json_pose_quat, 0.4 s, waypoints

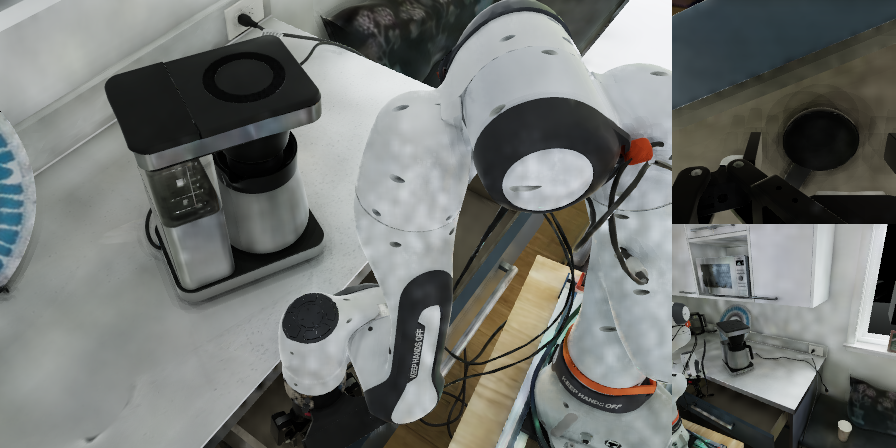R 337 221 54, 1 -2 -100, 48 88 -1, 88. Camera 96 567 1057, 33 -56 -76, -86 -51 0
{"arm": {"position": [0.337, 0.221, 0.054], "rotation": [0.004, 0.246, 0.969, -0.007], "gripper": 0.088}}

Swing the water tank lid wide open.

{"arm": {"position": [0.357, 0.221, 0.245], "rotation": [0.079, 0.336, 0.932, -0.112]}}
